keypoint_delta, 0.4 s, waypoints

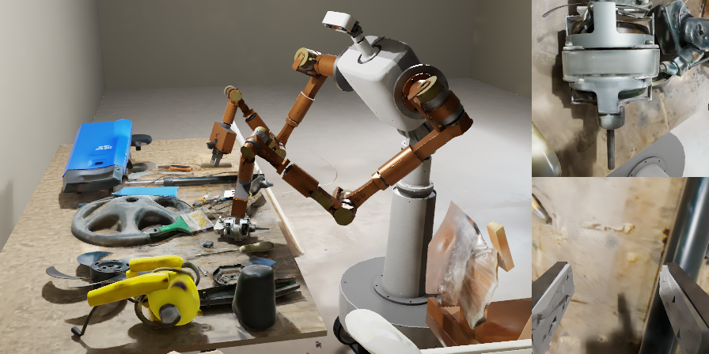R -206 733 2180, -31 95 -10, -38 -3 92, 39. L -84 730 1686, -13 87 48, 13 -47 87, 84. Camera 854, 0 34 94, 100 0 0

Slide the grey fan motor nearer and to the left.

R512507438467495522460477501 L492542515500501500501500500
